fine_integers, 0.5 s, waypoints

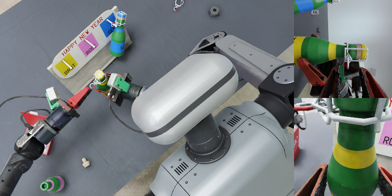R 389 57 164, 85 46 -24, 47 -88 0, 52. L 381 120 233, 14 -99 0, 0 0 100, 23. Camera 90 121 1064, 18 -15 -97, -64 -76 0
38937,5655,16449,-21970,-5499,-17128,5152,38092,11962,23292,15697,1081,1096,2311

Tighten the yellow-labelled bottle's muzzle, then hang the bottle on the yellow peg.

38939,5654,16444,-21971,-5500,-17127,1038,38481,10282,23230,15698,1069,1098,2154
